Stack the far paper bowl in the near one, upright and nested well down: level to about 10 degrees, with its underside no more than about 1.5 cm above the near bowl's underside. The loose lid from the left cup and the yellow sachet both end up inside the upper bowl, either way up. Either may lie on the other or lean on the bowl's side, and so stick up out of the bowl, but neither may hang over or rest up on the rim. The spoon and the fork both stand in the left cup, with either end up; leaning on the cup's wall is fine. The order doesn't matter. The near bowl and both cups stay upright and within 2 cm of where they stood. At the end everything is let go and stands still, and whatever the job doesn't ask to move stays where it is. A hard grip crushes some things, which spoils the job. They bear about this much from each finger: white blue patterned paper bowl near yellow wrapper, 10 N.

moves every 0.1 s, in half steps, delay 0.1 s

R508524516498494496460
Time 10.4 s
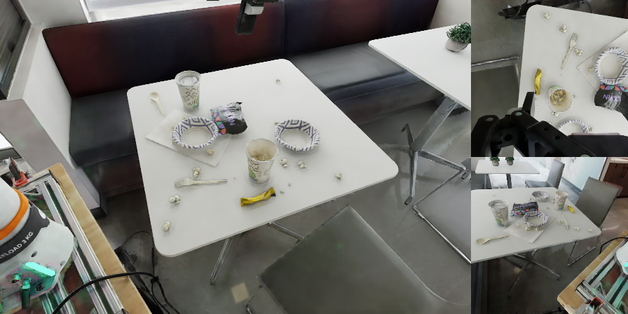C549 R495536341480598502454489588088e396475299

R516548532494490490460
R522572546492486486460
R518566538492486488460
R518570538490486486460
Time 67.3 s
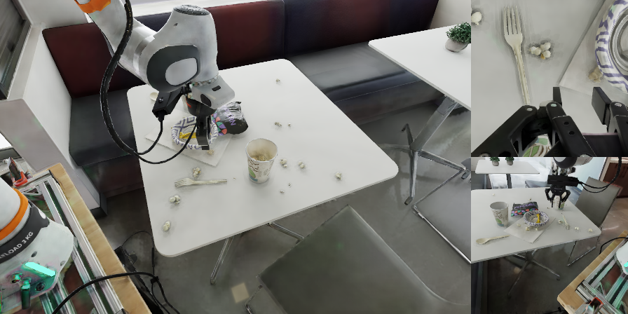C549 R478634378498600498500502600038e420484327

R520502446502488528500
R518512458502488526500
R512522472502490524500
R508526480502490522500
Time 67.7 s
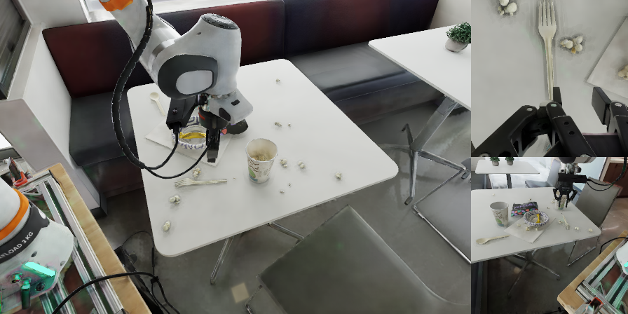C549 R483635368488599497495503600038e424485325

R506526486502492522500
R506522488504492520500
R504516492504494518500
R502512494504494516500
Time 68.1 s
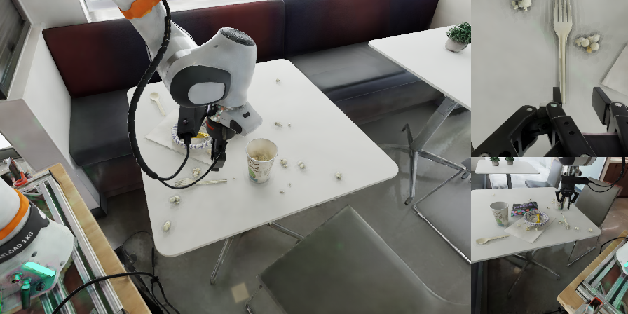C549 R485640364482598496492503600038e429487326

R500508496504494514500
R500506498504494514500
R500506498504496514500
R498502500504496514500
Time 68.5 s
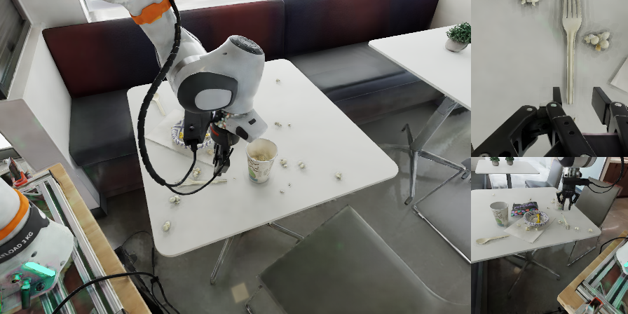C549 R486642362479598495490503599038e432489327

R496500502504498512500
R494498506504498510500
R492496508504498510500
R492494508504498510500
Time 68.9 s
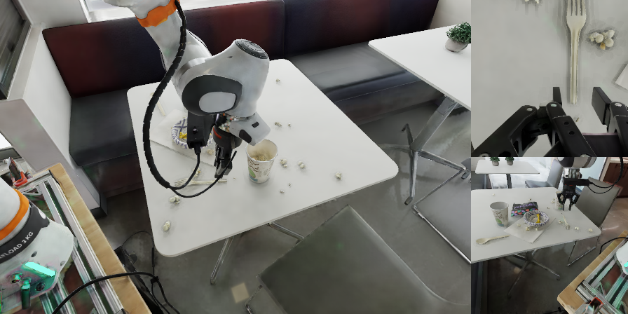C549 R487643361478597495490503599038e433490327

R492494508504498510500
R494494508504498508500
R496496506
R496500504
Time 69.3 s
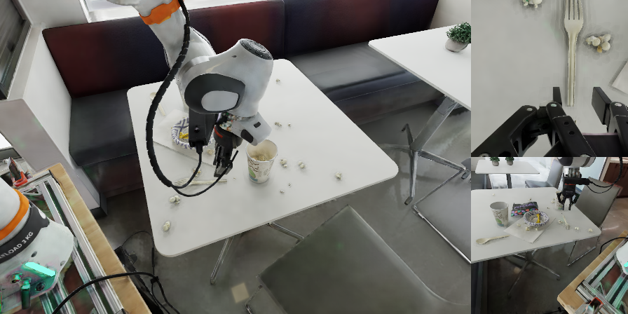C549 R486642362475597496489501599038e433490327

hold
hold
hold
hold
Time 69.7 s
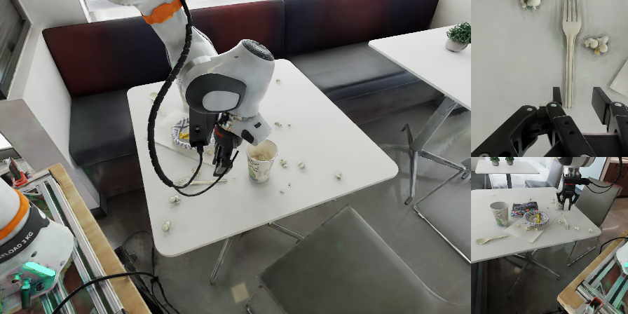C549 R486642362473596497488500599038e434490326

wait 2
R492516498
R482534496
R478550496
R480556496
R486548496
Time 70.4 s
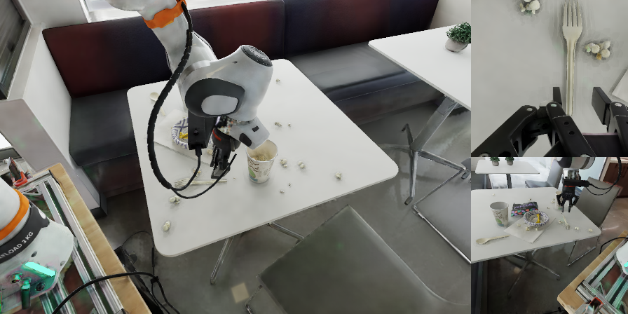C549 R483645362472596496489501599038e435491327

R490542498502500494500
R492534498502500494500
R494528498502500494500
R496520498502500494500
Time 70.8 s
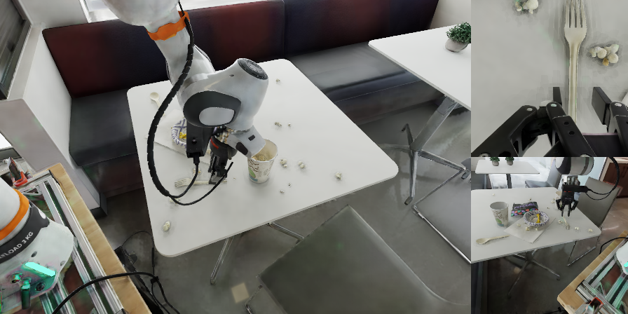C549 R482651362471596496489501599038e439494329

R496518498502500494500
R496520498502500494500
R496520498502500494500
R494522496502500494500
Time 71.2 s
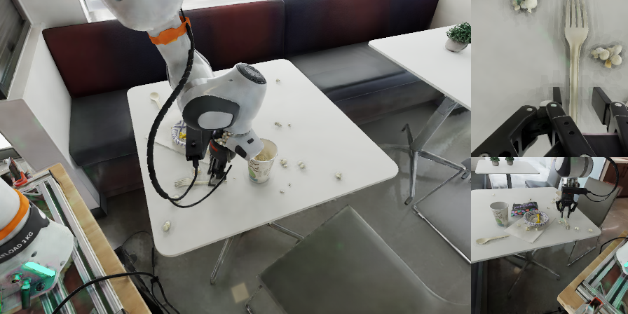C549 R481654362471596496489500599038e440495330

R494520496502500494500
R496516496502500494500
R498510496502500494500
R500506496500500494500
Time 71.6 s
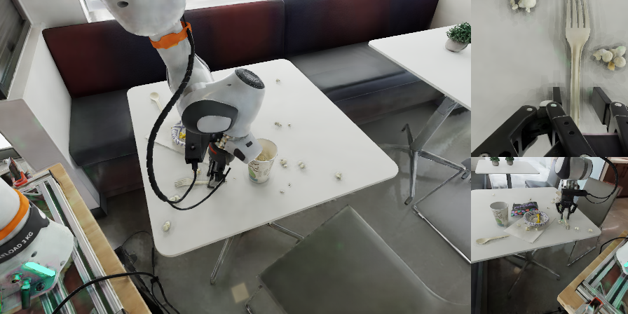C549 R481656362471596497489500599038e441496331

R500504496500500494500
R500504496500500492462
R498504496500500494462
R498504496500500494464
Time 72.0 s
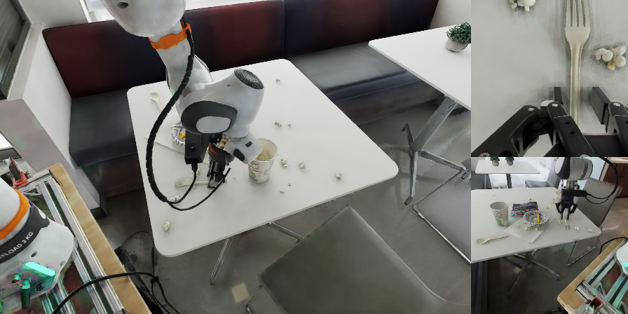C549 R481656362472596497489500599031e441497331

R496504492500500498474
R494506492498500500484
R494506490498500500491
R494504490498500500491
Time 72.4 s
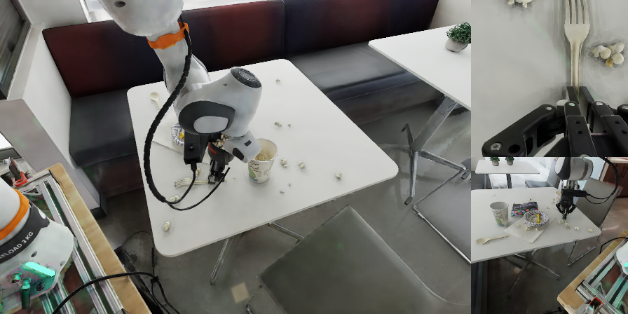C549 R481656363474597498489499599009e440496331

R494504490498500500491
R492504490
R492504492
R494504492
R494504492
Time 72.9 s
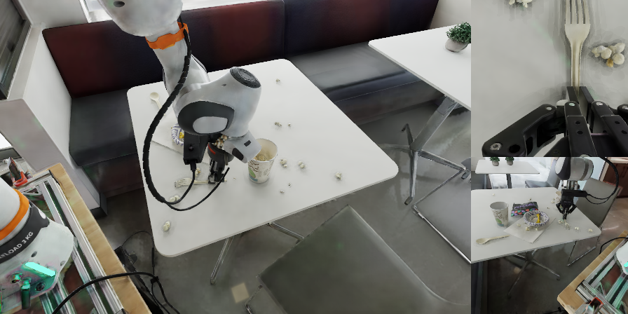C549 R481656362475597498489499599009e440496330

R494504492
R494504492
R494504492
R494504492
R494504492
R494504492
R494504492
R494504492
R494504492
R494504492
R494504492
R494504492
R494504492
R494474492
R494444492
R494406492496504492491
R496370494494508484491
R494336494490514476491
R488316494486518470491
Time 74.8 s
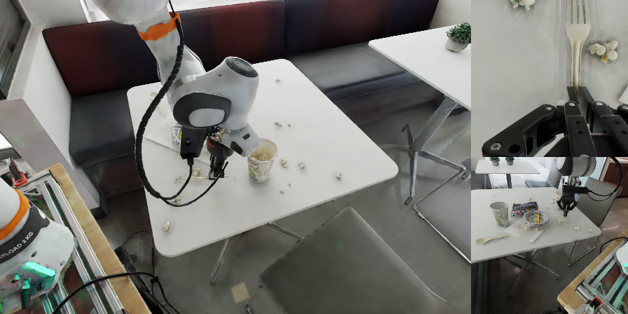C549 R483648362480598498491500600009e434491328

R482352490488516478491
R480352488488518476491
R482350482488520472491
R486340490486522466491
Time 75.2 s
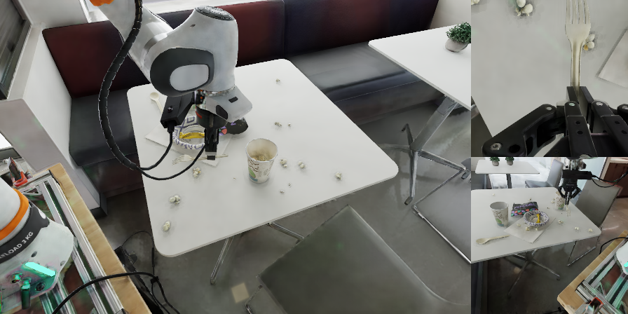C549 R483628364494600495499505600009e417481320

R484328500486524460491
R478342530484528456491
R470362554484528454491
R468404570484526458491
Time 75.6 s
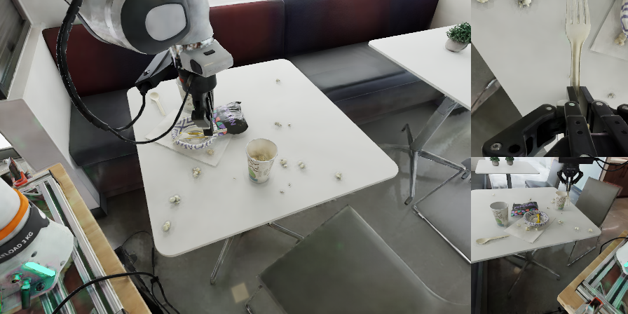C549 R482608367512599489511509599009e401476311

R472440576486524464491
R482462578486522468491
R498472558488518478491
R504478564488518478491
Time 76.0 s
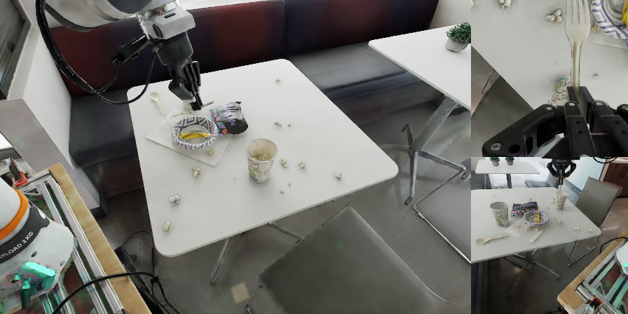C549 R475600379528594484522510597009e394476310

R506482574488518478491
R502484588486520474491
R504486576488516480491
R502486582488516478491
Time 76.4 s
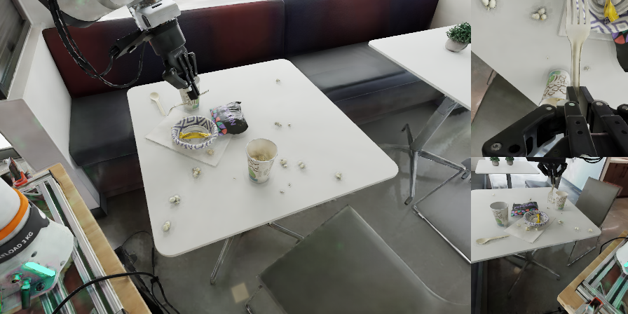C549 R472599389537591479529511595009e397476315

R506484584488518476491
R504482594488520472491
R506484580490518478491
R504484584490518478491
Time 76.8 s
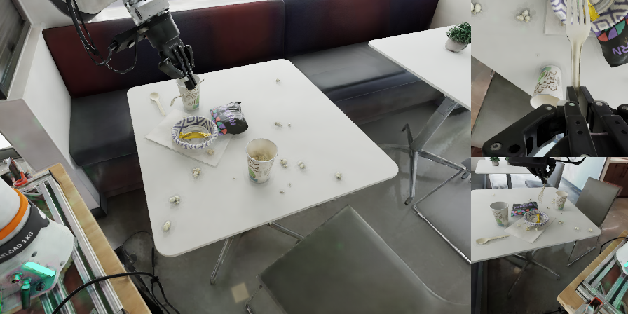C549 R470599399544586473535511593009e403478323

R506484588490518474491
R506482598490520470491
R506484582492516476491
R504486586492518476491
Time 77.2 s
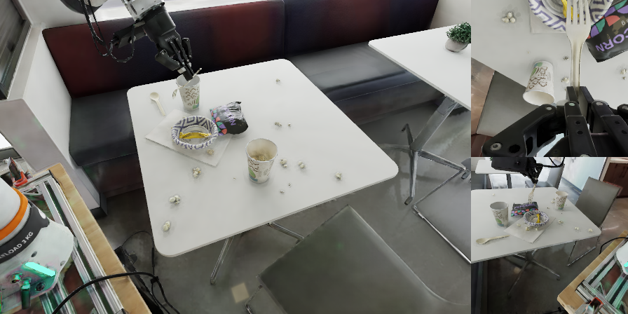C549 R467599411550580468541510591009e409482333

R506484588490518474491
R504480598490520470491
R504482584492518474491
R502484588492518474491
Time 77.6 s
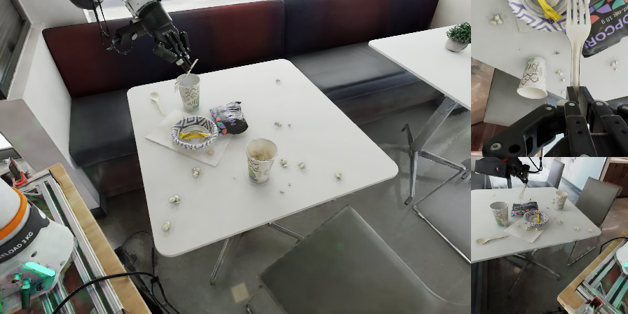C549 R465599422556574463547508588009e413489344

R504484590492520472491
R504482594492520470491
R506484582492518474491
R506484574492518476491
